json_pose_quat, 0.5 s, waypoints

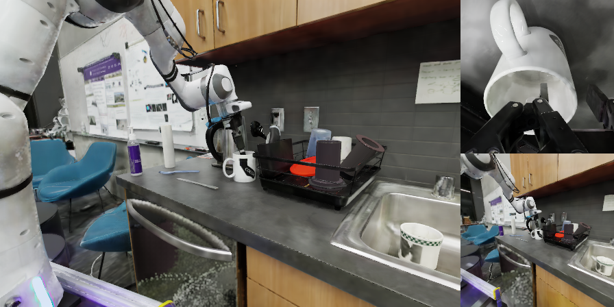R 653 -219 216, 9 -23 -97, 91 41 -2, 46. Camera -178 -491 394, 91 36 -19, 36 -93 -3
{"arm": {"position": [0.653, -0.219, 0.216], "rotation": [0.100, 0.536, 0.835, -0.076], "gripper": 0.046}}

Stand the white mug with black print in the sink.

{"arm": {"position": [0.657, -0.220, 0.211], "rotation": [0.110, 0.537, 0.834, -0.070], "gripper": 0.000}}
